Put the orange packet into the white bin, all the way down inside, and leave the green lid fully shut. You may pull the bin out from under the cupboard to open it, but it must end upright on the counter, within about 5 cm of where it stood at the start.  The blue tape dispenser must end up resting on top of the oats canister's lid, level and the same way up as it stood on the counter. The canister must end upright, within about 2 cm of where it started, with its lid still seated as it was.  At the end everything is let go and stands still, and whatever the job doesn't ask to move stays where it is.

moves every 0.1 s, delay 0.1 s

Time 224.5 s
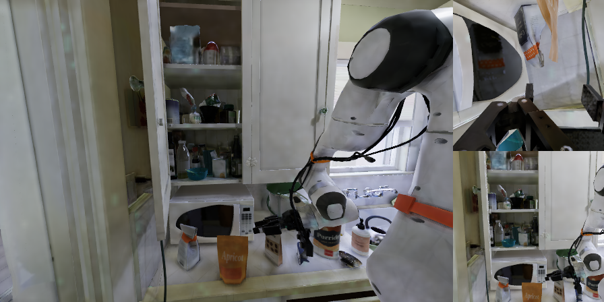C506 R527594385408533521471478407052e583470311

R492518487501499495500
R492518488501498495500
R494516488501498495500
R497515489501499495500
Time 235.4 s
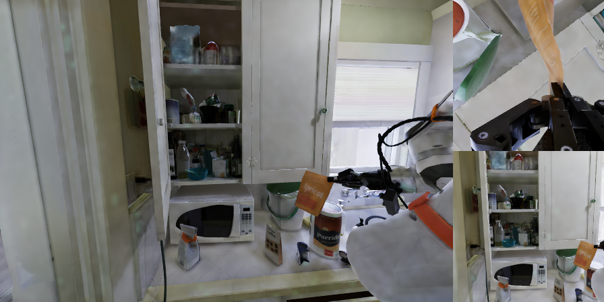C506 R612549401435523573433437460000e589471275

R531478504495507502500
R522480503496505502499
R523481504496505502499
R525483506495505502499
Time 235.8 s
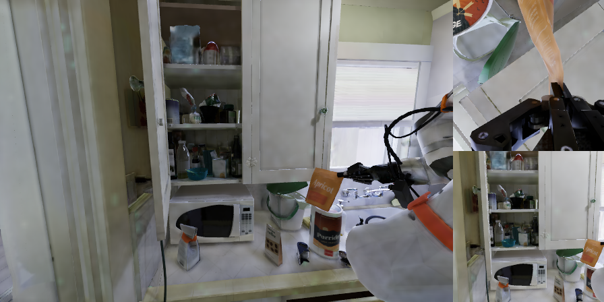C506 R623544402443528577429437470000e589471274

R531482508494506501499
R523486507495504502499
R525489509495504502499
R528493512495505502499
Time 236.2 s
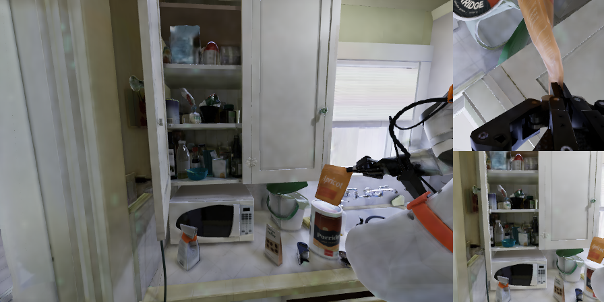C506 R634539404450532581425437479000e588471274

R534495514494506501499
R525497512495504501499
R526500515495503502499
R529502518495504502499
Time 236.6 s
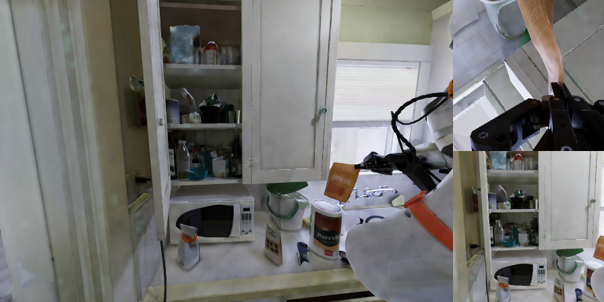C506 R645537406458536583422438488000e589470278

R535503521495505502499
R527503519496503502499
R526506525497502503499
R526509531498503504499
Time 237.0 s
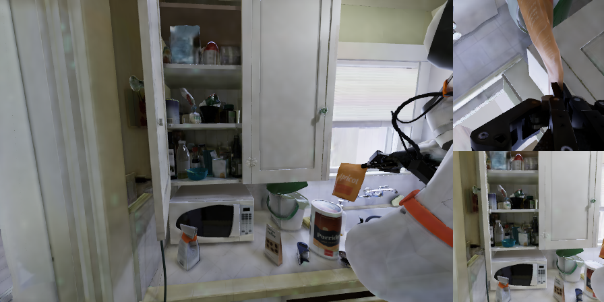C506 R656537410465541584420440496000e591469285

R529511537499503504499
R521509533499502504499
R517513538500501505499
R514515542501500506499
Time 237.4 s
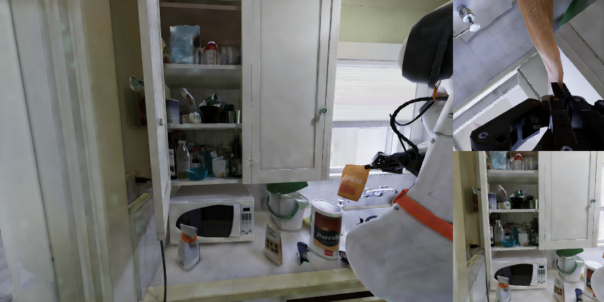C506 R665540416469544585420440502000e594469296

R514518547502500506499
R509515539502498505499
R505517542503496506499
R502518544505495507499
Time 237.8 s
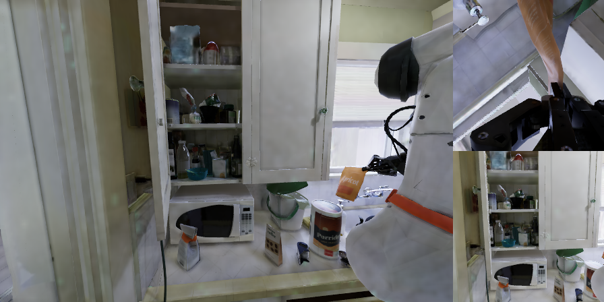C506 R670545426471544585422437506000e598471309

R501519549506495507499
R500517540505496506499
R496518542505495507499
R492517545506494508499
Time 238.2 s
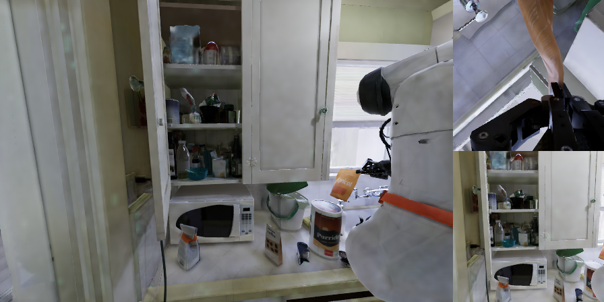C506 R672551436469541586426433505000e601475322

R490517549507493509499
R491514540506493508499
R489516540506492509499
R487515542507492511499
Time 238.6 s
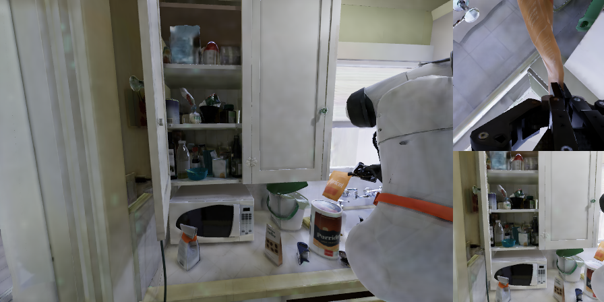C506 R671557447464537586429429501000e604481333

R486514544508492513499
R487511538507493512499
R486509535507493511499
R485505530506493511499
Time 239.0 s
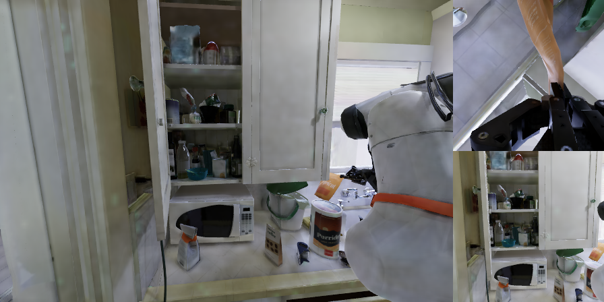C506 R668563456458531585435424495000e607488342

R484501527507493510499
R484499523506494510499
R485497520506494509499
R487496517506495509499
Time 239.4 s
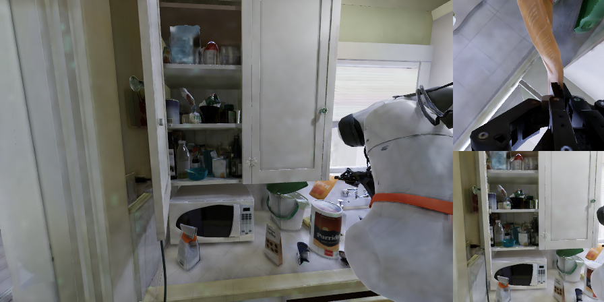C506 R665566463453527584439421491000e610493347

R488495515506495508499
R488495514505496508499
R488495513505496508499
R487495513505495508499
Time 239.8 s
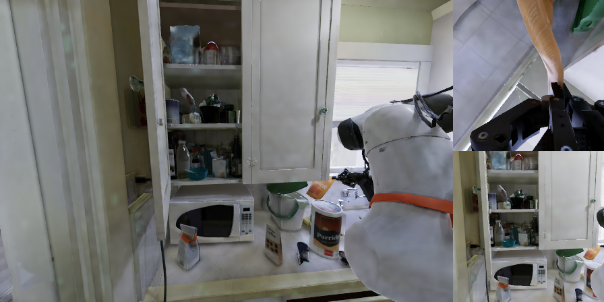C506 R664567466451524584442420489000e611495349

R489494511505496507499
R491493509505496507499
R492492506505497506499
R492491505505497506499
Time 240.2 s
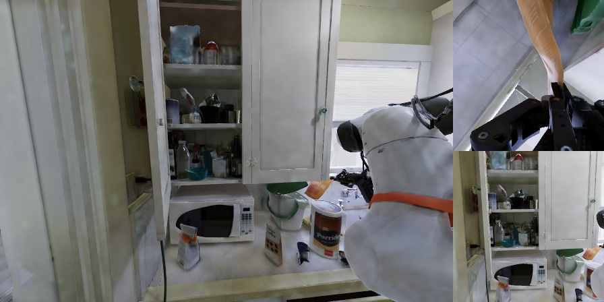C506 R663568468450523583443419488000e612497350

R492491504505497506499
R491491505505497506499
R492494504503497505499
R494496503502498503499
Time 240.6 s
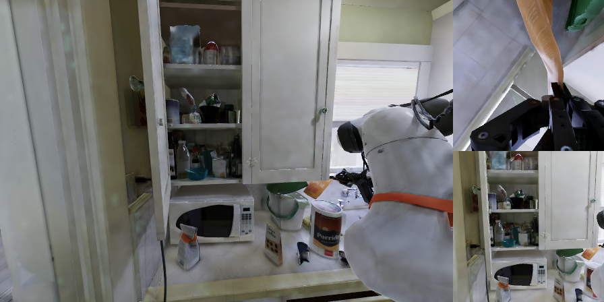C506 R662567468448519583446417485000e612498350

R497498502
R499498501
hold
hold
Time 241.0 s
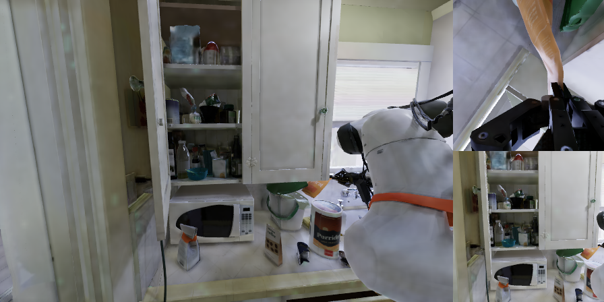C506 R661566469446517583448416483000e613499351

hold
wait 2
R490504510497497505499
R481508521494494511499
R480510523494493511499
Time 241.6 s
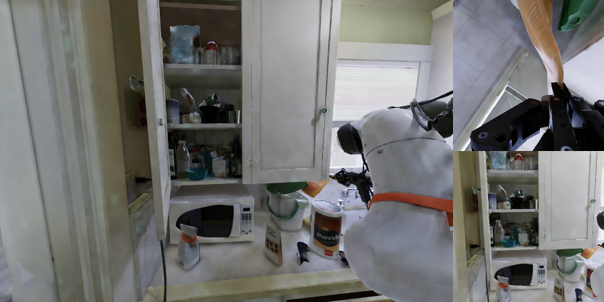C506 R660566470445516582450415484000e613499351

R475517526494492510499
R473522525495491510499
R479518519496493508499
R477521517498492506499
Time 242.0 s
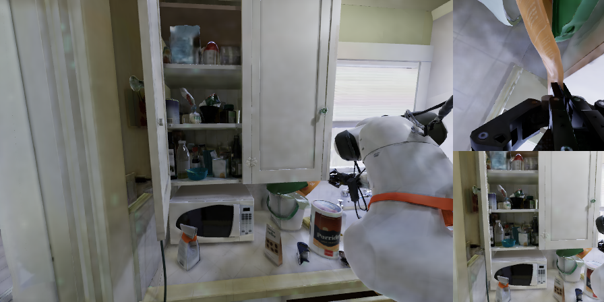C506 R651570477437514577462409485000e614505355

R474522516499492505499
R478518513500493504499
R474522512501492501499
R471524511503491500499
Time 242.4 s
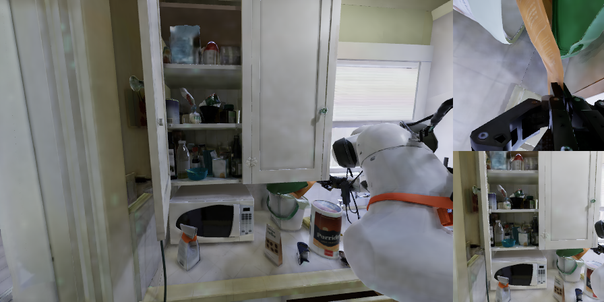C506 R643576481431511572468407483000e615511359

R474521509503492498499
R469522507505490494499
R464523505508488490499
R468520503507489489499
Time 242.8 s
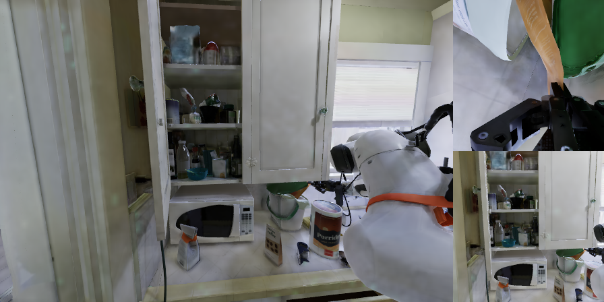C506 R635581484426508567470407478000e616517362

R467519501508487485499
R467517498510486481499
R470515495512485479499
R472515493514485478499
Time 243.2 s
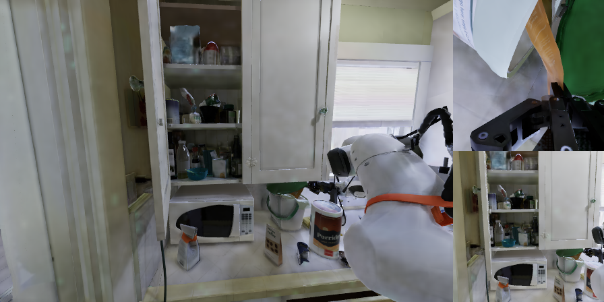C506 R626585484420511559463414466000e614520364

R475516490515485477499
R478518487515485477499
R480520484516485477499
R482521481516486477499
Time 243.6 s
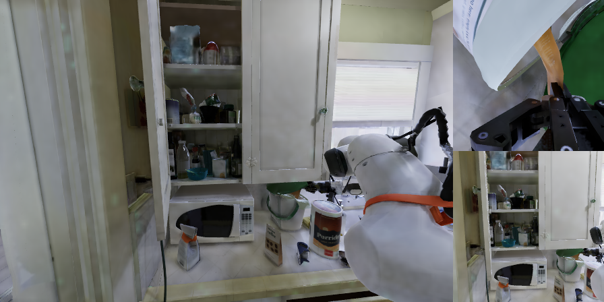C506 R619587482416517551454428448000e612520365

R485522480516487478499
R488521480514489479499
R491520480512491482499
R494514484508494486499
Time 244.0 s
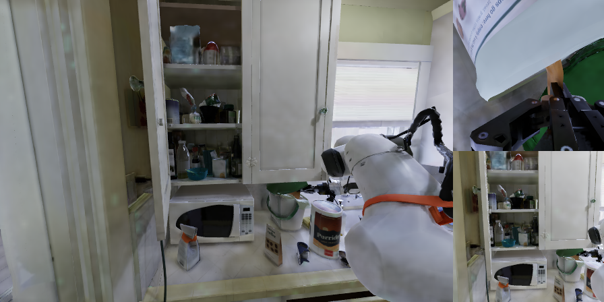C506 R616593479414525545449446432000e610520365

R496512486506496488499
R497511488505497489499
R497512488504497489499
R498512489504497489499
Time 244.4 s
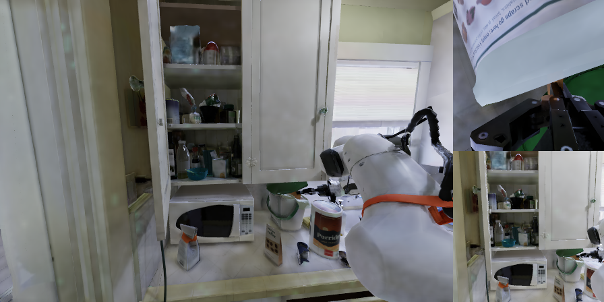C506 R615596477414527543449455427000e609520366

R498513489504497488499
R498512490504498488499
R498509491502499490499
R497506492501499492499
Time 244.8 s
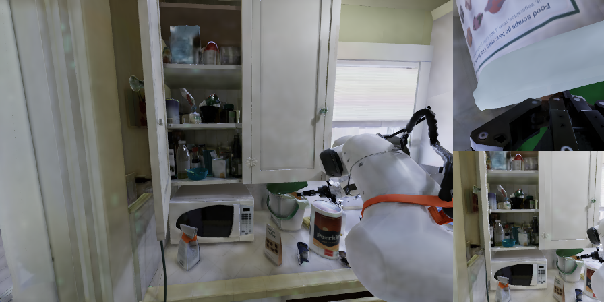C506 R616599476415530542448460424000e609520366

R497504492501499493499
R498503492501499493499
R498503492500499493499
R497502493500500495499
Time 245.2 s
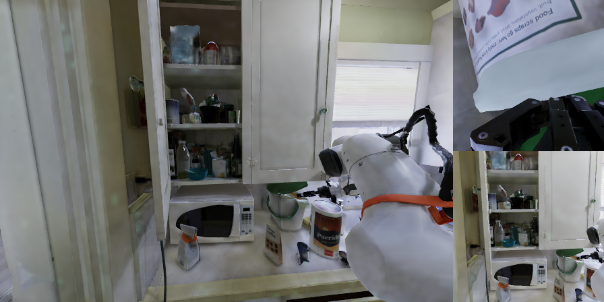C506 R616599475415532542448463423000e608519366

R497501495
R498502496
R500503497
R502503499
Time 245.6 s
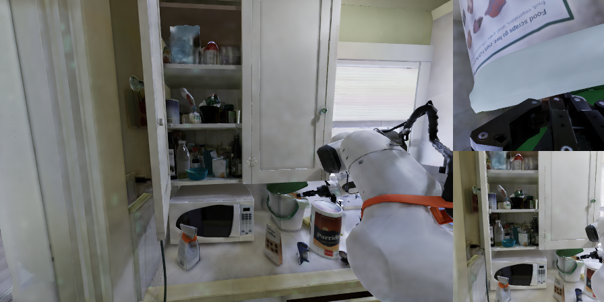C506 R614599474417536542446465423000e606516365

R502502500
R501500502
R501499503
R501499503
R501499503
R501499503
R501499503
R501499503
R501500502
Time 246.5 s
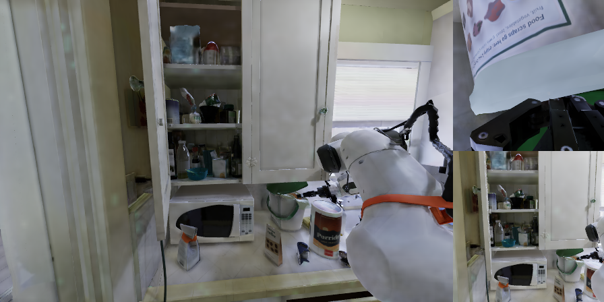C506 R615600473417536542446465423000e606515365

hold
hold
hold
R500501501499500501521
R500501501499500501521
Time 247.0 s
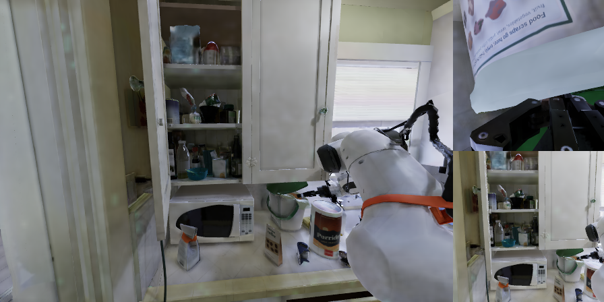C506 R615599474417536542446465423001e606515365

R500501501499500501519
R500501500499500501511
R500502500
hold
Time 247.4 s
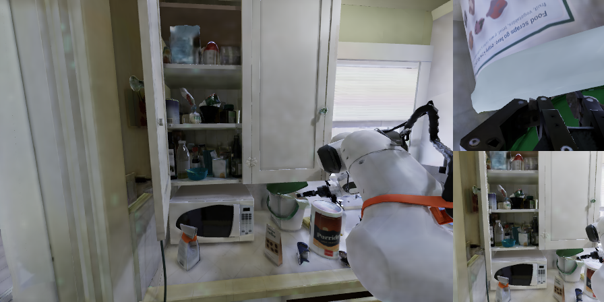C506 R615599474417535542446465424021e606516365

hold
hold
hold
R499498499
